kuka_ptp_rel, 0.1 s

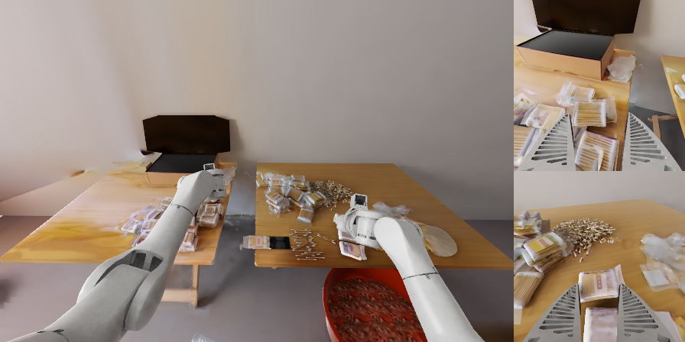R joints -41 -14 -1 -104 41 -57 -39, 671 -329 39, 74 -22 -64, -29 -96 0, 67. L joints 14 6 15 -71 -42 48 45, 795 232 86, 73 22 -64, 29 -96 -1, 94. Base. Camera 42 27 634, 87 1 -50, 0 -100 0

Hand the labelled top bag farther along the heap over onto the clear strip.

R: PTP_REL {A1 0.00, A2 -0.19, A3 0.00, A4 0.30, A5 -0.08, A6 0.30, A7 0.31}
R: GRIP(48.3)
L: PTP_REL {A1 0.00, A2 -0.58, A3 -0.67, A4 0.27, A5 1.12, A6 0.20, A7 -0.83}
L: GRIP(96.2)
